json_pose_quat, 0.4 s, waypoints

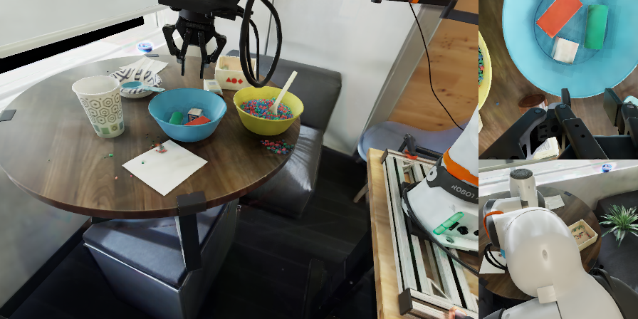R 636 20 120, 9 6 -99, 91 40 10, 39. Camera 342 534 359, 22 -73 -65, -93 -36 9
{"arm": {"position": [0.636, 0.020, 0.120], "rotation": [0.020, 0.547, 0.836, 0.047], "gripper": 0.039}}

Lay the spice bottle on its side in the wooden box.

{"arm": {"position": [0.627, -0.072, 0.110], "rotation": [-0.005, 0.457, 0.889, 0.003], "gripper": 0.059}}
